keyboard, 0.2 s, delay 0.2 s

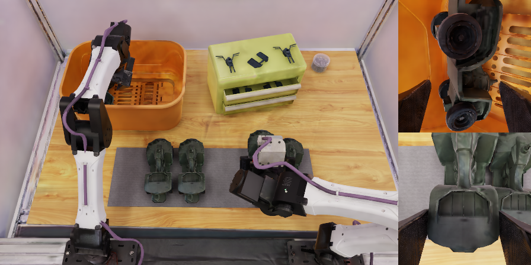R 165 843 367, 7 59 80, 100 -5 -5, 78. L -322 855 707, -45 81 37, 88 47 3, 84. Camera 969, -1 86 51, 100 1 0

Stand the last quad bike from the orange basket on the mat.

R> d1 f19 s1 x16 L> a2 f2
